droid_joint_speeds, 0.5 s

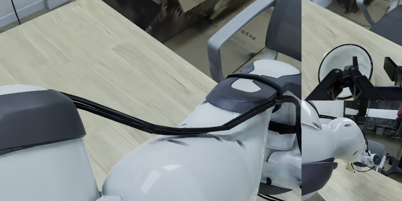R joints -41 77 42 -71 25 146 93, 798 -37 84, 46 68 -57, 66 -69 -30, 45. Camera 233 -347 770, 48 51 -72, 73 -69 0

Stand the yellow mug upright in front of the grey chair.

[-0.21, -0.42, 0.04, -0.37, 0.11, -0.07, 0.04, 0.01]
